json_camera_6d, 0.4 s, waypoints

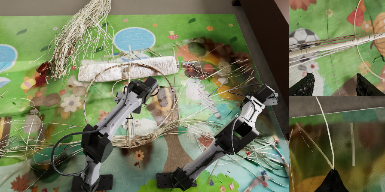R 657 25 927, 64 -4 77, 15 99 -8, 0. L -64 49 832, -27 23 93, 21 -93 29, 49. Camera 917, 1 -43 -90
{"right": {"position": [0.657, 0.025, 0.927], "rotation": [0.752, -0.162, -0.639, 0.147, 0.986, -0.077], "gripper": 0.000}, "left": {"position": [-0.064, 0.049, 0.832], "rotation": [-0.940, -0.273, -0.204, 0.208, -0.933, 0.293], "gripper": 0.049}}

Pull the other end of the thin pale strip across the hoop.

{"right": {"position": [0.657, 0.025, 0.927], "rotation": [0.752, -0.162, -0.639, 0.147, 0.986, -0.077], "gripper": 0.000}, "left": {"position": [-0.033, 0.067, 0.872], "rotation": [-0.978, -0.203, -0.045, 0.172, -0.911, 0.376], "gripper": 0.048}}
